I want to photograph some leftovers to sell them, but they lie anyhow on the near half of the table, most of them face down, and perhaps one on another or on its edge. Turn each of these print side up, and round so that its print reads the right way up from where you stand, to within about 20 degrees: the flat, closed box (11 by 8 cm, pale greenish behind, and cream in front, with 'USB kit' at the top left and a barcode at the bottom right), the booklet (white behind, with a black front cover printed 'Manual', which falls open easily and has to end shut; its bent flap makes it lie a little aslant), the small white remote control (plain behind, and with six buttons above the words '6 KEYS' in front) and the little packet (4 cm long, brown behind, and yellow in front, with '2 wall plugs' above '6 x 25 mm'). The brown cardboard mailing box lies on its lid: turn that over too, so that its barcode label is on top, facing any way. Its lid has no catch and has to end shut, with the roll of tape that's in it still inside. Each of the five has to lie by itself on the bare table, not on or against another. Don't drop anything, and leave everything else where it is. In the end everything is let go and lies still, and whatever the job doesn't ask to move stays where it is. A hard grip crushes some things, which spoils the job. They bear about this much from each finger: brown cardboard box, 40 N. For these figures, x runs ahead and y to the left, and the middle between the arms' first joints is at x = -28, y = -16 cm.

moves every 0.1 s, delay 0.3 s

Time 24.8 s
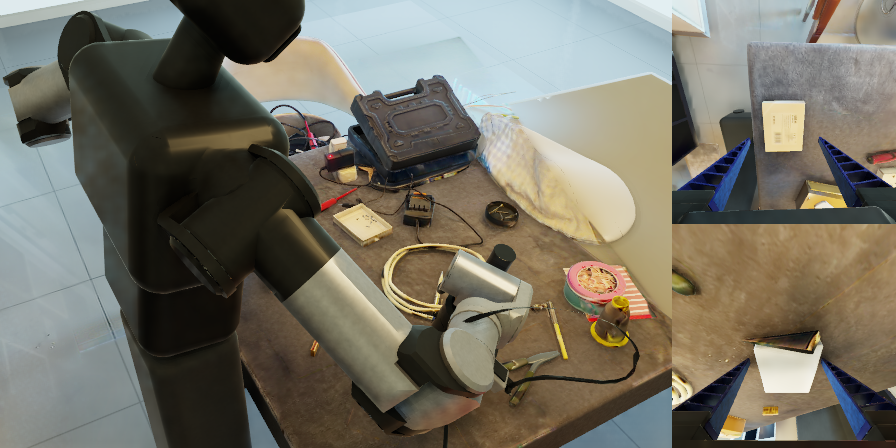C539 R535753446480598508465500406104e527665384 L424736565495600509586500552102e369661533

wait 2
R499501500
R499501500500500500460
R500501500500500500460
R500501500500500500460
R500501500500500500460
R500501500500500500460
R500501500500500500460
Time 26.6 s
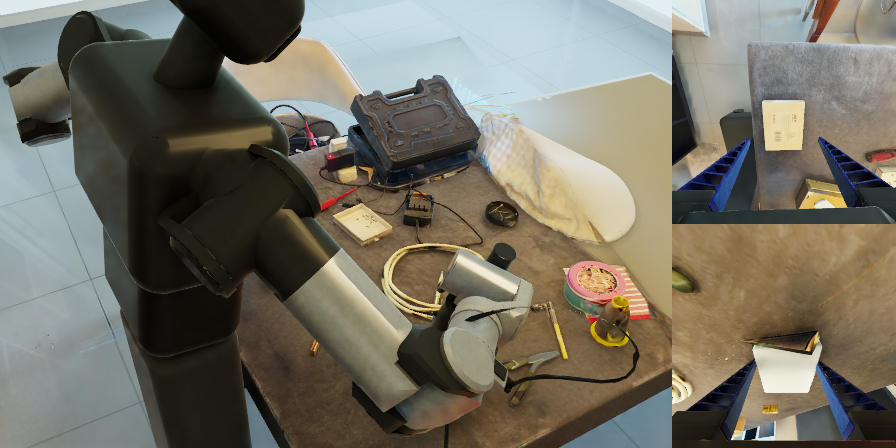C539 R534752446480598507465500406083e527665383 L424735565495600508586500552102e368660533

R497479509516493506490 L505487496493511488500
R495477512516493505490 L510485492493511488500
R494476514516494505490 L513483491494510487500
R492474518516494505490 L516482487494510486500
R491474521517494504490 L518481486494511486500
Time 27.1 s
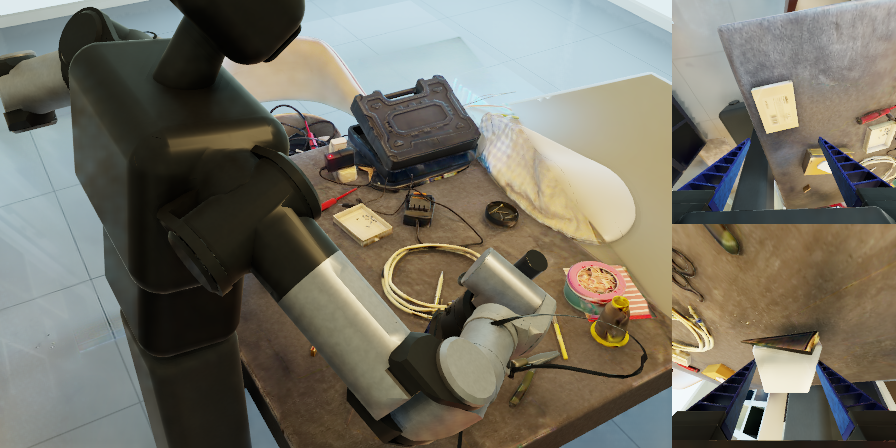C539 R532740451468590528477522405083e526662377 L428728561515599494594488533102e364653532

R488472524518494504490 L520479484495511486500
R487471525517495504490 L522477483496510485500
R486470527517495504490 L525476481496510484500
R484469529518494503490 L527475479496511484500
R483469531519495503490 L529474478497510484500
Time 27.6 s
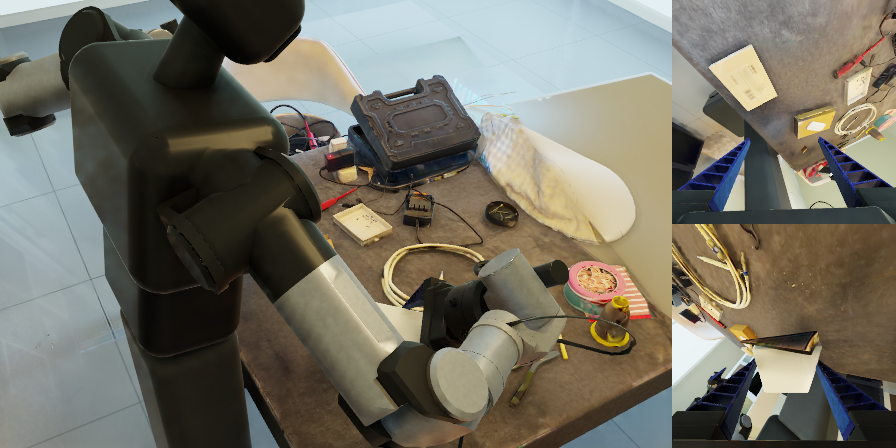C539 R526726462457575550486549414083e523663376 L437718553536590477593467516102e363654530

R483468532519495503490 L530474477498510483500
R483468532518496502490 L530473476499510483500
R483467533519497501490 L531473475499509483500
R482467534520497501490 L531473475499508482500
R481468534519497502490 L531473475499508481500
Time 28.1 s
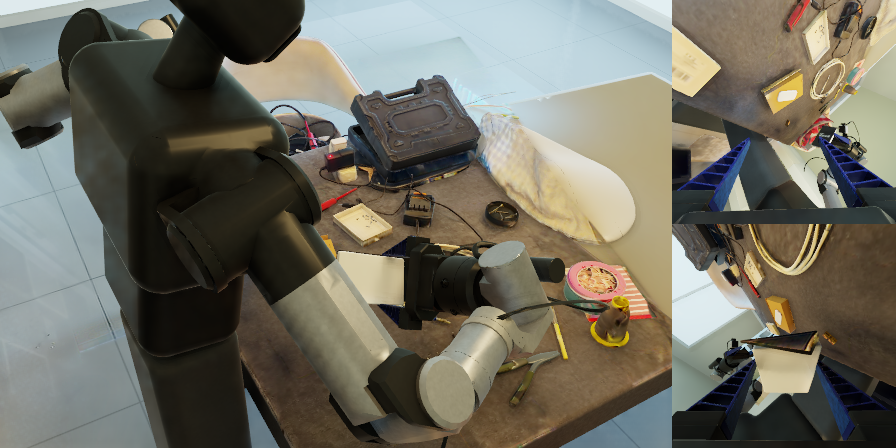C539 R518711478447552567490575434083e521669380 L451704541555574463581441502102e365659528

R482468533519498502490 L531473475499508481500
R484468533519499501490 L531473475500507481500
R484470531519499501490 L530474476500506481500
R484471530519499501490 L529475476500506481500
R487475528519500501490 L526478478500505480500
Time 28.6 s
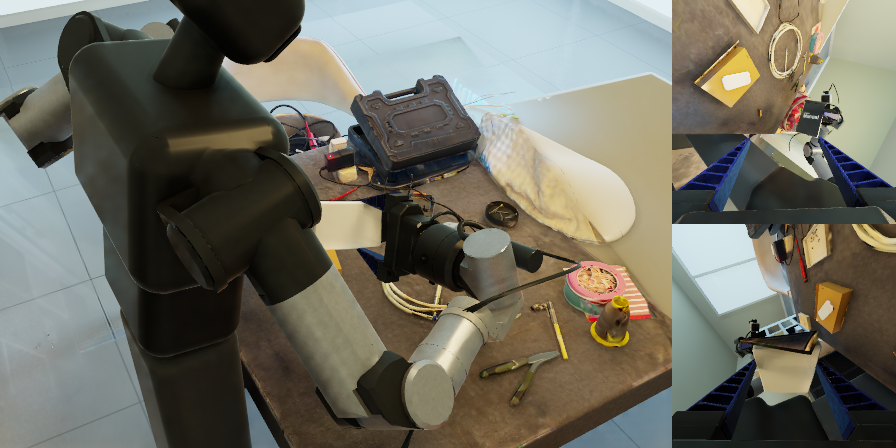C539 R509694495443525578491593464083e516677389 L467690527570553452557418493102e370668524

R488476526520501501490 L524479480500505480500
R491481521519502502490 L520482484501504480500
R493485516518502502490 L516485488501503480500
R497493507510501502490 L509493494499501489500
R500498502 L503499499
